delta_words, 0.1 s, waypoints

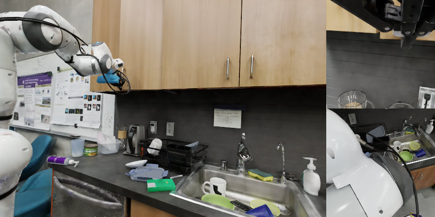R -304 -135 1107, 17 59 79, 98 0 -21, 0. Camera 504, 0 0 100, 100 -4 0

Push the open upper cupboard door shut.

R right 5 up 4 away 13 cw 1 open 1
